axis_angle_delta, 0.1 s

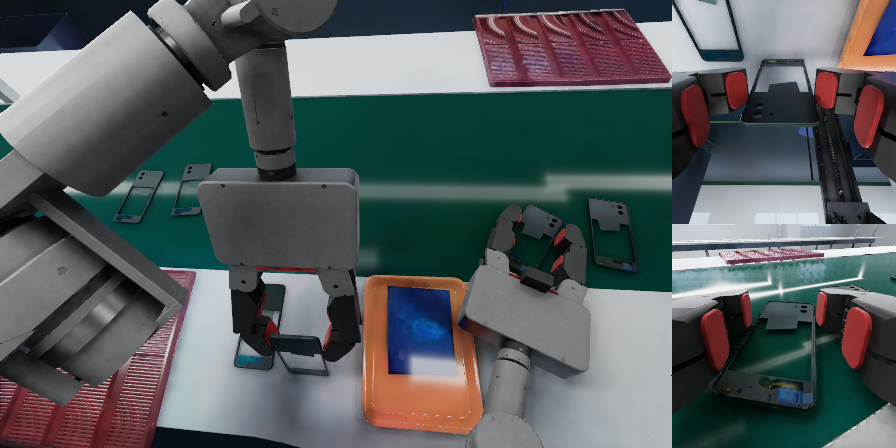R 593 -219 18, 89 -40 -22, -42 -91 -1, 90. L 316 221 101, -50 -1 -87, -4 -100 3, 55. Camera 250 113 615, 48 13 -87, 9 -99 -10

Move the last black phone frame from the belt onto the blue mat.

right position: 0.0 0.1 -0.2; rotation: 0.72 -0.69 0.00 0.2; gripper: 7.7
left position: 2.3 0.0 -0.5; rotation: -0.01 -1.00 -0.02 3.0; gripper: 4.4
